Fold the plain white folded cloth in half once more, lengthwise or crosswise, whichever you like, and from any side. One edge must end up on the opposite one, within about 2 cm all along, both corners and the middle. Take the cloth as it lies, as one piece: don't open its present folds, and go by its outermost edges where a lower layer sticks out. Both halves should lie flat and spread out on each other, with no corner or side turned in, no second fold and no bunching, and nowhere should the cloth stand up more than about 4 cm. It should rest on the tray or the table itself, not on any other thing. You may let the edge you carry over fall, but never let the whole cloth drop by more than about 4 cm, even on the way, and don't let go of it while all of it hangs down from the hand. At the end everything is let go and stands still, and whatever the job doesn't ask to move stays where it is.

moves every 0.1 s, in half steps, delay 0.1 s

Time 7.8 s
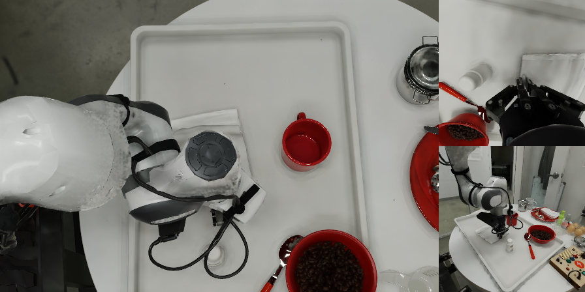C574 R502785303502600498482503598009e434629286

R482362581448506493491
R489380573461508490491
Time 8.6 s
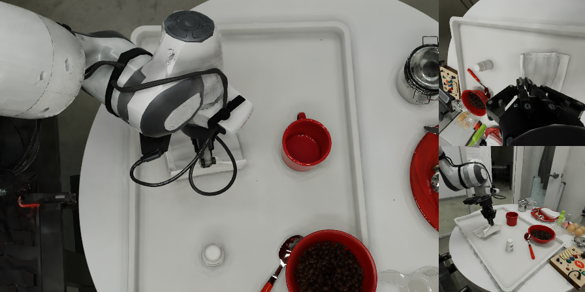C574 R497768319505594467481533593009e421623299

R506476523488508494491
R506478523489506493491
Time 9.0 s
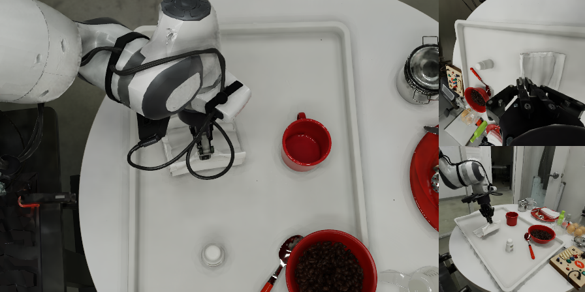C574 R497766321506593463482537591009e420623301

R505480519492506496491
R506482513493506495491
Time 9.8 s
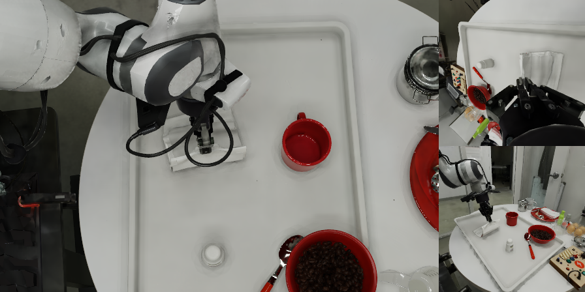C574 R497765324506591460484541590009e420624303

R500494503
hold
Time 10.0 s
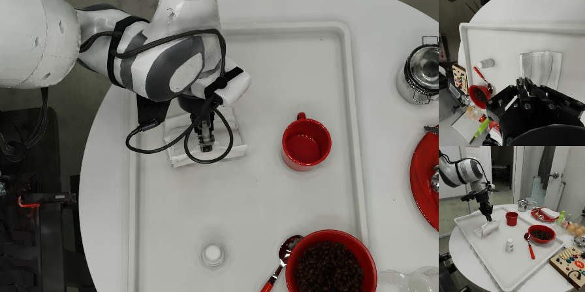C574 R498764324507591459485541590009e420624303

hold
hold
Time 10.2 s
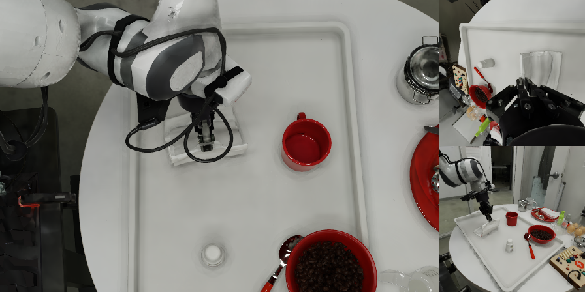C574 R498764324507591459485542590009e420624303

hold
R490504526492498499491
R482510555482498497491
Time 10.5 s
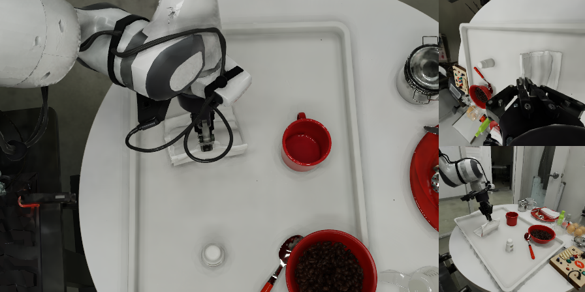C574 R498764324507591459485542590009e420624303

R481512566478496495491
R484530579472494494491
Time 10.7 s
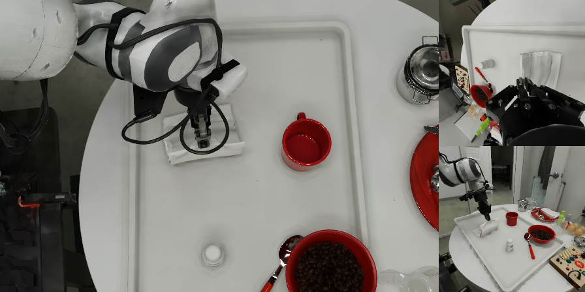C574 R496763327507589455485545588009e420624305

R488548578469494494491
R497552564472494494491
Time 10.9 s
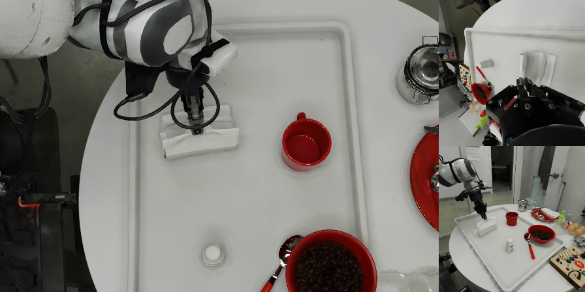C574 R493764333509586450485551584009e420626310

R501566558471494495491
R503576552471494495491
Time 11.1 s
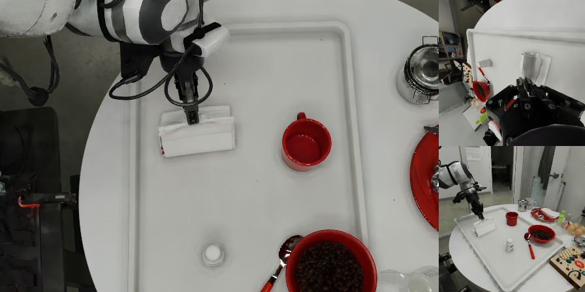C574 R491767338511582444484557580009e421630315

R507572541472494494491
R509568534476496496491
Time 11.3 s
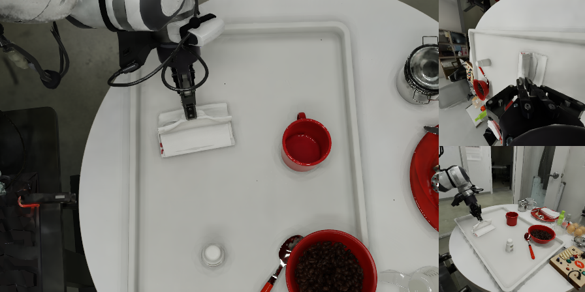C574 R490772342513578438484563576009e423635321

R510554522482496497491
R512540516488498497491
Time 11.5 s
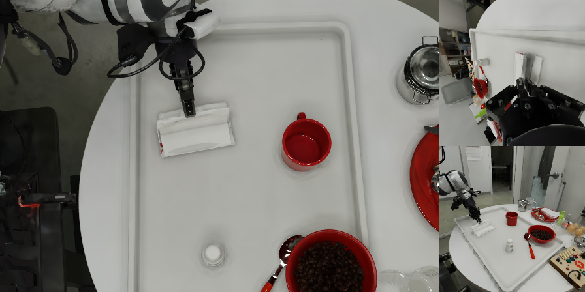C574 R490776344515573434484568572009e424640326

R512532506494498499515
R512522498497500500515
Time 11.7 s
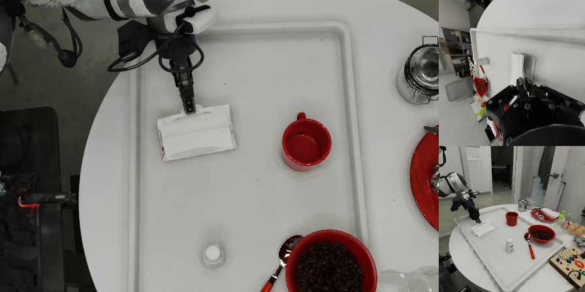C574 R490778346516572432484570570009e424643328

R512512498497500500515
R512506498499500498506
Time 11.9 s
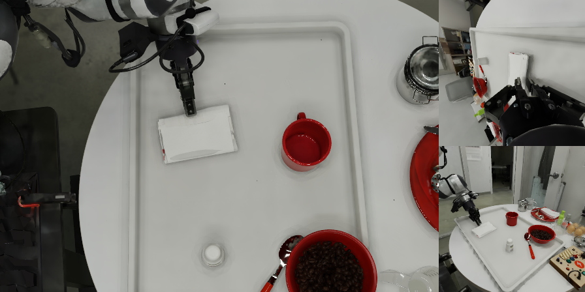C574 R490779346516571431484570569021e425644329

R512506498
R509506498
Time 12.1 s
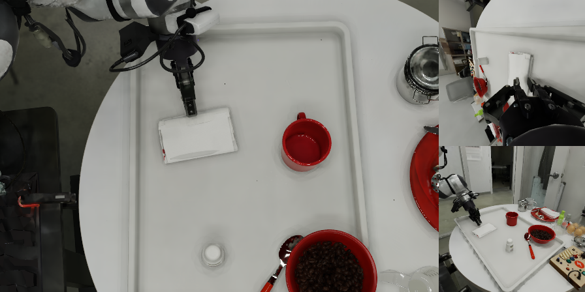C574 R490779346516571431484570569024e425645329

R507508497
R506506498
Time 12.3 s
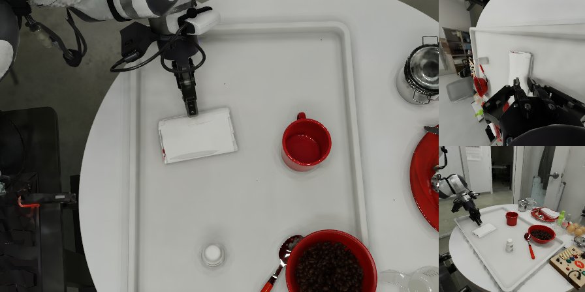C574 R491779346516571431484571569024e425645329

R503504500
hold
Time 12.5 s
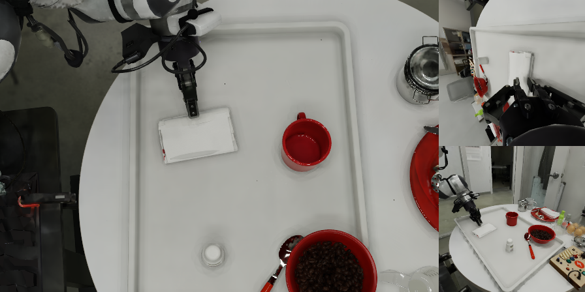C574 R491780345516570431485571569024e425645329

hold
R497480518501498502510
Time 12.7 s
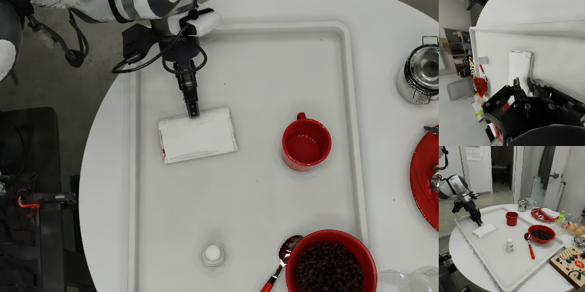C574 R491780345516570431485571569024e425646330

R492462532501498502510
R488426540501498502529
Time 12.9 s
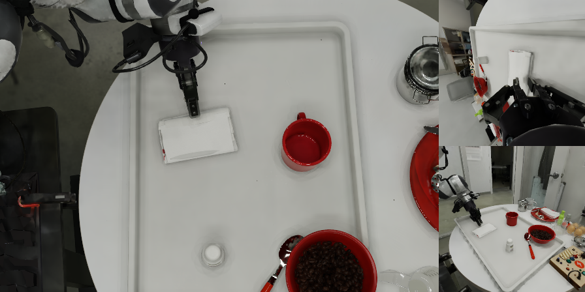C574 R492780346516571431485571569030e425645330

R482396542500500503521
R477384539501500504540
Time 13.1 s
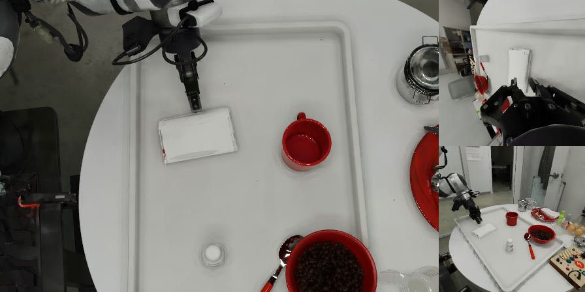C574 R492776349518570431485571569041e424645330

R475384536501500507531
R474416526502500509531
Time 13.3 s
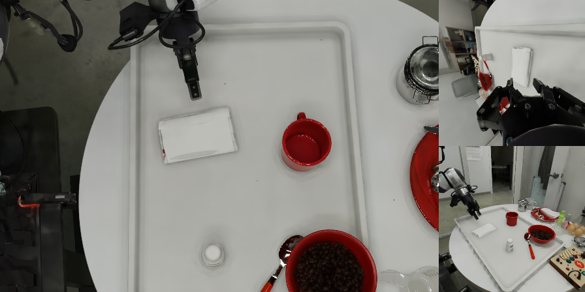C574 R492768353519569431486572568058e422642329

R474448518502500509522
R476474514502502509513
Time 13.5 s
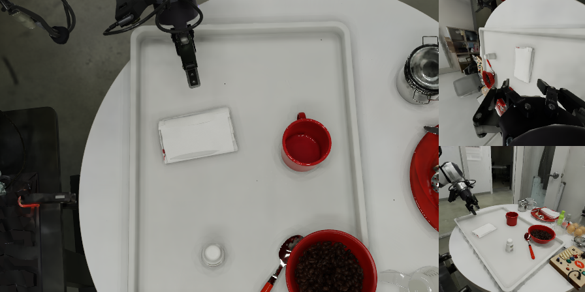C574 R492762355519570431486572568076e420639328

R476488509500502510500
R478492505500502510500
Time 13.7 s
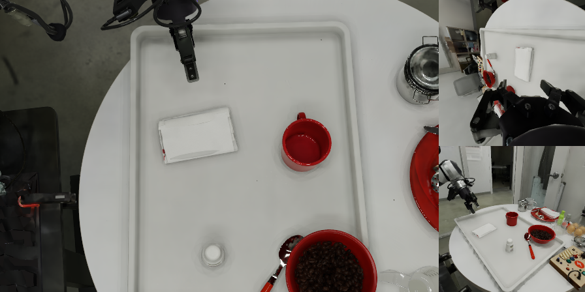C574 R491760356520570431486572568085e420639328

R481492502500502510500
R483494501500500510500
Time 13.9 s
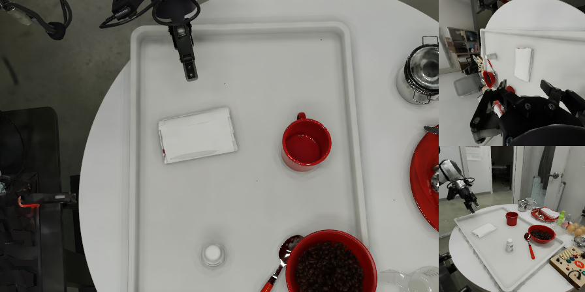C574 R491760356519570431487572568085e420639328

R483494501500500510500
R483496501502500509500
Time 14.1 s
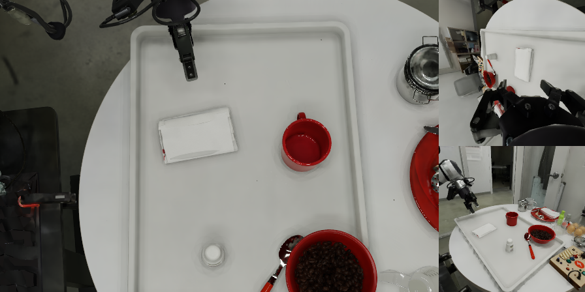C574 R491760356519569431486572568085e420639328

R486494501502500509500
R490494500
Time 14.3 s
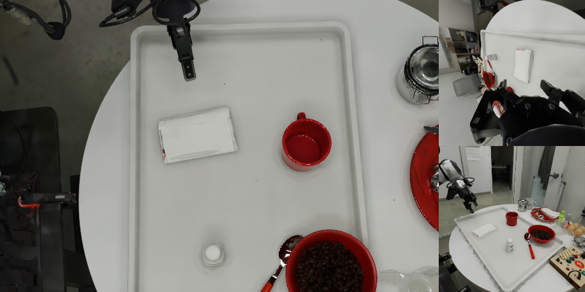C574 R490760357518570431485571568085e420639328

R494494499
R499494498
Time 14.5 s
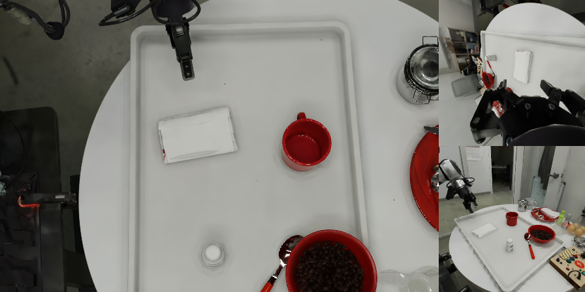C574 R489760357516570431483571568085e419639328

R499496498
hold
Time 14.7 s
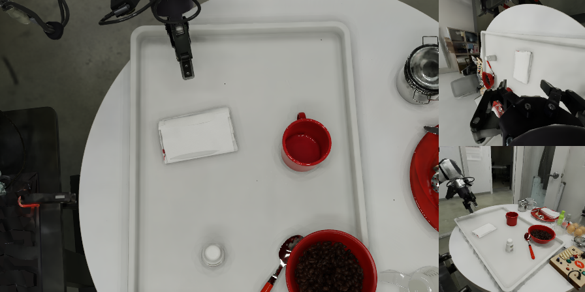C574 R489759357516571431483571568085e419638327

hold
R499502496
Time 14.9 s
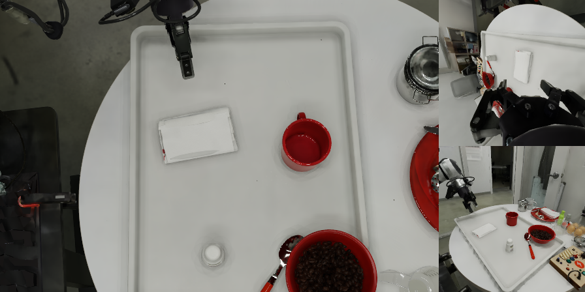C574 R489759357516571431483571569085e419638327

R499502496
R499502496
hold
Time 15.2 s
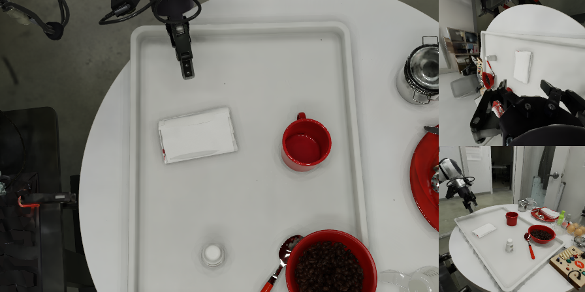C574 R489759357516571431483571569085e419638327

hold
hold
hold
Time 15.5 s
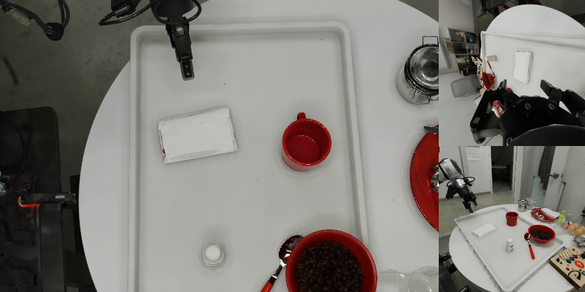C574 R489759357516571431483571569085e420638327

hold
hold
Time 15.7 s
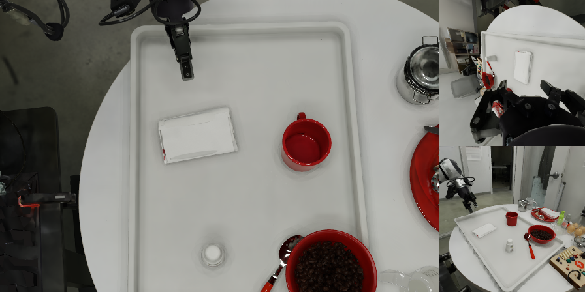C574 R489759356516571431483571569085e420638327

hold
hold
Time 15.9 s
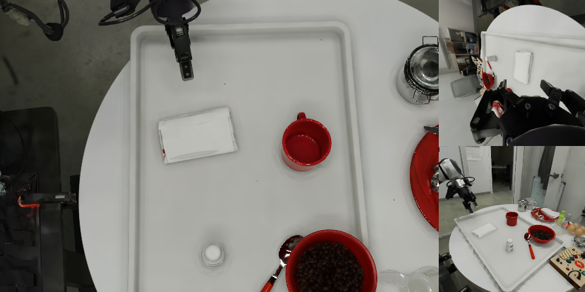C574 R489759356516571431483571569085e419638327

hold
hold
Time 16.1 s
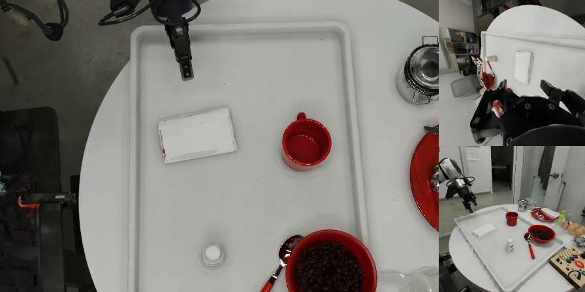C574 R489759356516571431483571569085e419638327

hold
hold
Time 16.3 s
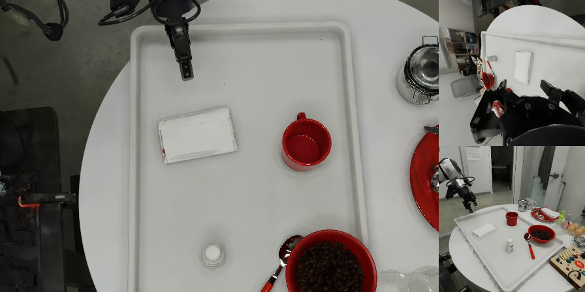C574 R489759356516571431483571569085e419638327

hold
hold
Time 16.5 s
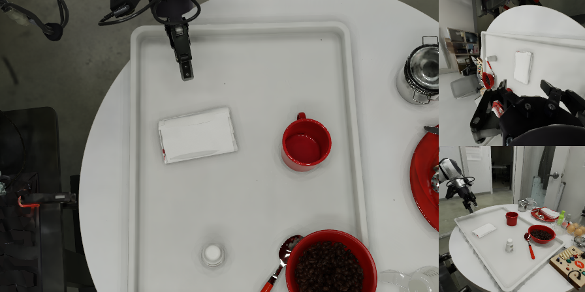C574 R489759356516571431483571569085e419638327

hold
hold
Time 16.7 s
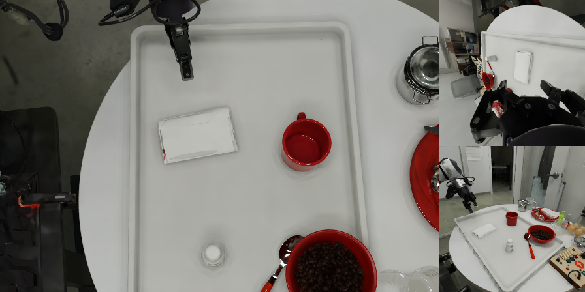C574 R489759356516571431483571569085e419638327

done
